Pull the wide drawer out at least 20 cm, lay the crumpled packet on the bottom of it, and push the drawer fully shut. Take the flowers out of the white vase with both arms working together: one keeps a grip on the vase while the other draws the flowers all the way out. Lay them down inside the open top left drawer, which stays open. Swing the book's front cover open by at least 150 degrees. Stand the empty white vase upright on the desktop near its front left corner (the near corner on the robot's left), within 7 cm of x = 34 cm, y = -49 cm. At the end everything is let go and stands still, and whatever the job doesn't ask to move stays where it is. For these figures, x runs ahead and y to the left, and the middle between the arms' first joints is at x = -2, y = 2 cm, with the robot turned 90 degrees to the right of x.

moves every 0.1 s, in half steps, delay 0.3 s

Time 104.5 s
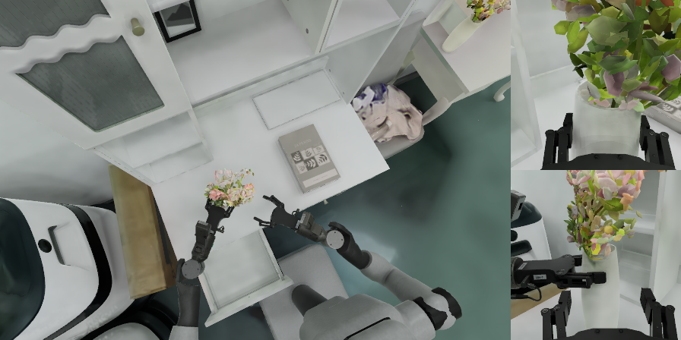C574 R506736285409491541541499591072e629777224 L478744300536500593593500464062e451726160

R445500521
R431498527
R431496527
R431496527e453480552
R441496523e466478554
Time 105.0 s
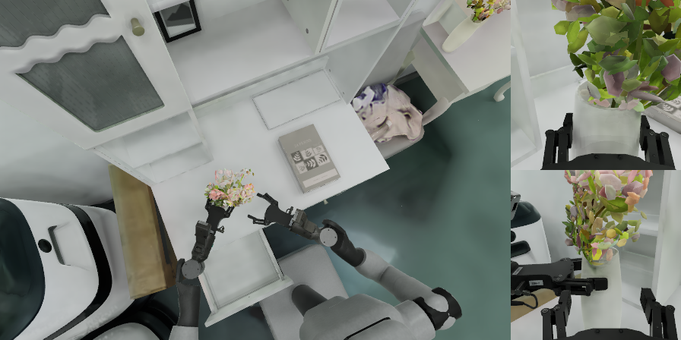C574 R501736287409492541541499591072e625777226 L478744300536500593593500464062e451726160

R445494521
R449492520
R460488517
R470488513e486478540
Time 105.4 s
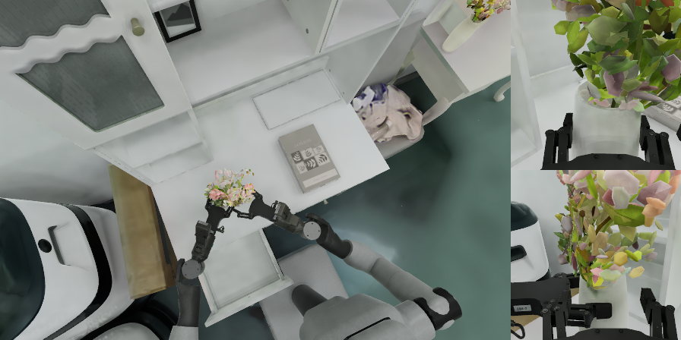C574 R487736293409492541542499591072e614773236 L478744300536500593593500464062e451726160

R475484511e493476544
R479486510
R487492504
R480486506
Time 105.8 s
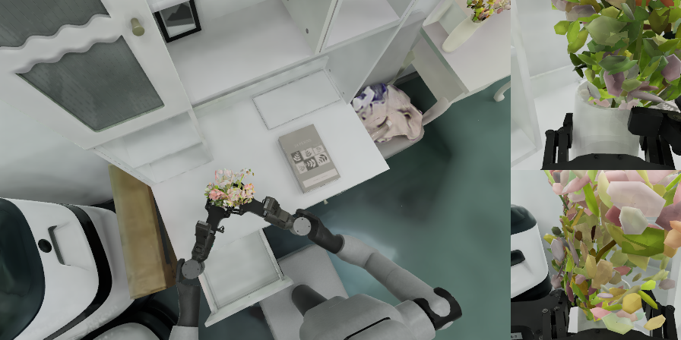C574 R479733296409491541541500591072e608770241 L478744300536500593593500464062e451726160

R473480510e486474537
R482484507499498501460e494478534
R494492503503498500460
R499500501500500500460
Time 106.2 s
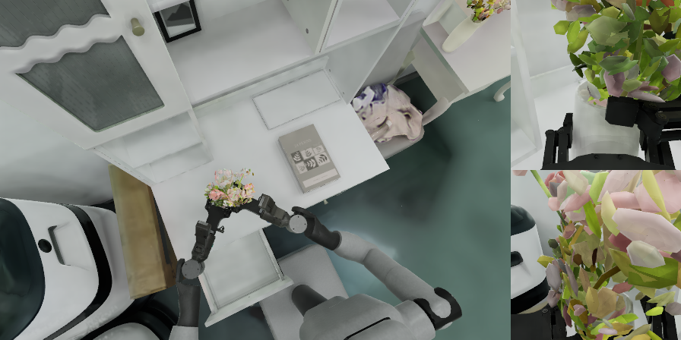C574 R475731298409492541541500591072e606767245 L478744300536500593593500464062e451726160

R500498500500500500460
R500498500500500500465
R500498500500500500465
R500498500500500500465
